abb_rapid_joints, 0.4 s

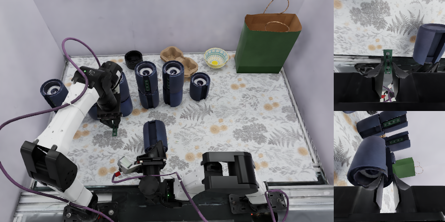R joints 87 115 51 60 81 -68, 196 44 144, 100 9 0, 3 -30 95, 18. L joints -23 94 97 -85 -3 -23, 259 191 207, 16 -1 -99, 1 -100 2, 16. Camera -178 11 952, 54 -1 -84, -6 -100 -3
T_ROB_R: MoveAbsJ [86.5,115.4,51.2,59.9,81.4,-67.9], vmax, fine, tool0;
T_ROB_R: g_MoveTo 17.6;
T_ROB_L: MoveAbsJ [-22.7,94.2,97.0,-84.6,-2.7,-23.0], vmax, fine, tool0;
T_ROB_L: g_MoveTo 16.4;

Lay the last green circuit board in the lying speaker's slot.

T_ROB_R: MoveAbsJ [87.2,123.2,50.2,83.3,69.9,-74.5], vmax, fine, tool0;
T_ROB_R: g_MoveTo 0.0;
T_ROB_L: MoveAbsJ [-23.6,93.5,95.6,-83.3,-3.0,-24.5], vmax, fine, tool0;
T_ROB_L: g_MoveTo 0.0;
